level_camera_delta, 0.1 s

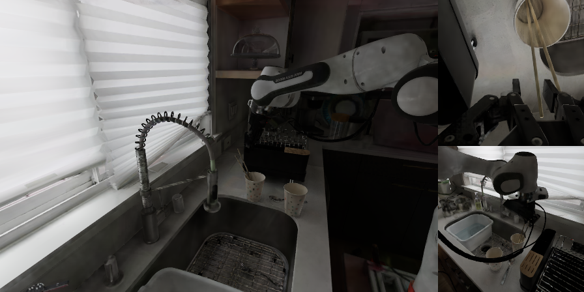R 132 341 855, -21 98 8, -56 -6 -83, 28. Camera 558, 0 36 93, 100 0 0

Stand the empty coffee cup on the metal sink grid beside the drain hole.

R498498501501500501499
